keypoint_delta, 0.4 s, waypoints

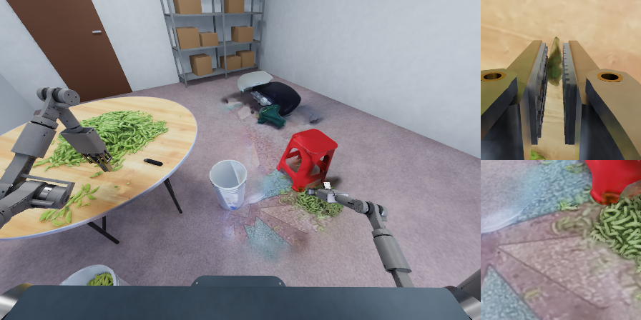R 428 746 535, -2 69 72, 100 2 1, 81. L -585 536 493, -1 100 -1, 100 1 0, 8. Base. Camera 1371, 1 70 72, 100 -1 0

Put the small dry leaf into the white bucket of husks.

R500500500500500500500499500 L495488487495501497504501495 B500500500
